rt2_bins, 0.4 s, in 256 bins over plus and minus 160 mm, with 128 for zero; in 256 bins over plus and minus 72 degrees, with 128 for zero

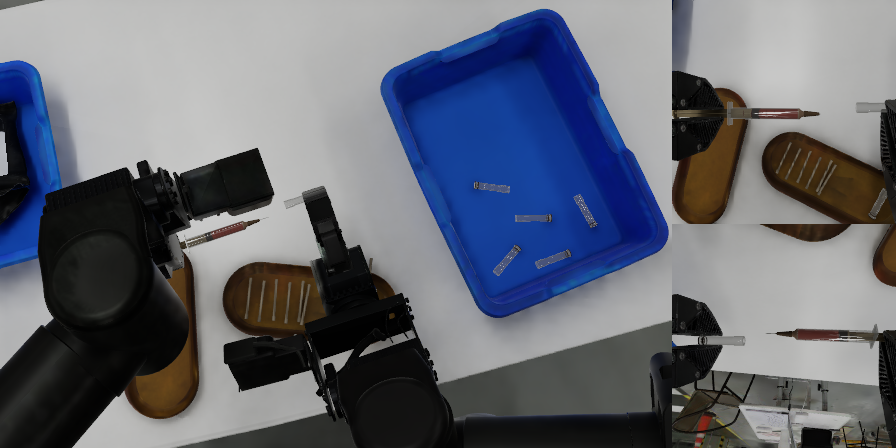R 450 -34 131, 83 3 -56, 55 7 83, 8. L 441 133 130, 4 1 -100, -100 -7 -4, 7. Camera 255 -4 1021, 18 -5 -98, -25 -97 0

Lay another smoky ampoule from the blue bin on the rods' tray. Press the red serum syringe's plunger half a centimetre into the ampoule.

0 128 129 128 128 128 128 255 128 126 128 128 128 128 255
